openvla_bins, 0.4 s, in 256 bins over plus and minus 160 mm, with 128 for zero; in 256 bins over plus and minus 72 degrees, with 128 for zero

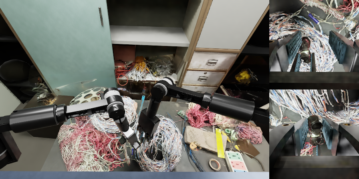R 46 280 724, -13 78 62, 64 54 -55, 24. L -12 291 707, 14 62 77, -63 -55 55, 49. Base. Camera 836, 0 -71 -70

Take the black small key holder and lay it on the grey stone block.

128 128 128 128 128 128 42 55 115 133 128 127 129 152 128 128 128
